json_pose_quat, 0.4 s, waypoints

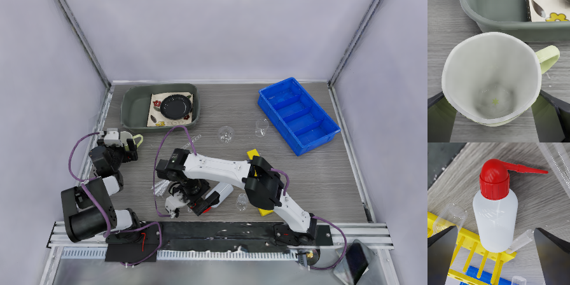R 122 40 81, -19 -18 -96, 67 69 -26, 86. L 332 387 79, 95 2 -31, 2 -100 -1, 76. Camera -171 -10 951, 51 3 -86, 1 -100 -2
{"right": {"position": [0.122, 0.040, 0.081], "rotation": [0.057, -0.373, -0.918, 0.120], "gripper": 0.086}, "left": {"position": [0.332, 0.387, 0.079], "rotation": [0.011, -0.811, -0.004, -0.585], "gripper": 0.076}}

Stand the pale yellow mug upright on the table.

{"right": {"rotation": [0.057, -0.373, -0.918, 0.119]}, "left": {"position": [0.333, 0.386, 0.071], "rotation": [0.003, -0.798, -0.005, -0.603], "gripper": 0.036}}
